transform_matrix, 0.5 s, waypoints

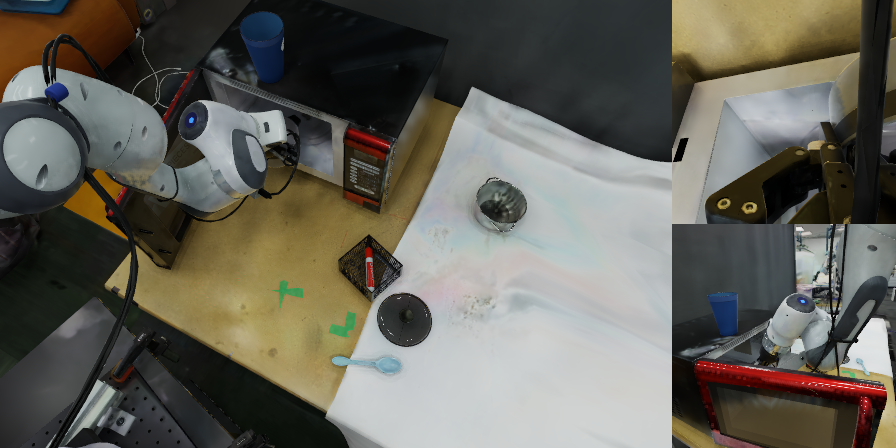R 717 243 117, 59 -3 -81, 3 100 -2, 7. Camera 288 -253 966, 36 30 -89, 64 -77 0
matrix: -0.806 0.028 0.591 0.717 0.013 0.999 -0.030 0.243 -0.591 -0.017 -0.806 0.117; gripper: 0.007

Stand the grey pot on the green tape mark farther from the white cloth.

matrix: -0.726 -0.494 0.478 0.567 -0.409 0.869 0.277 0.090 -0.553 0.006 -0.833 0.110; gripper: 0.000
